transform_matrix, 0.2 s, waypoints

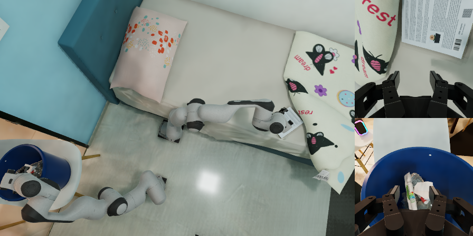R -649 -395 569, -70 -7 -71, -10 100 -1, 51. L 667 475 365, 26 62 -74, -41 -62 -66, 51. Camera 151 -154 1742, -9 27 -96, 95 31 0
right matrix: -0.706 -0.095 -0.702 -0.649 -0.063 0.995 -0.072 -0.395 0.706 -0.007 -0.709 0.569; gripper: 0.051
left matrix: 0.872 -0.411 0.265 0.667 -0.481 -0.624 0.616 0.475 -0.088 -0.665 -0.742 0.365; gripper: 0.051

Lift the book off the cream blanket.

right matrix: -0.706 -0.095 -0.702 -0.649 -0.063 0.995 -0.071 -0.395 0.705 -0.006 -0.709 0.569
left matrix: 0.865 -0.361 0.349 0.738 -0.502 -0.608 0.615 0.416 -0.009 -0.707 -0.707 0.321
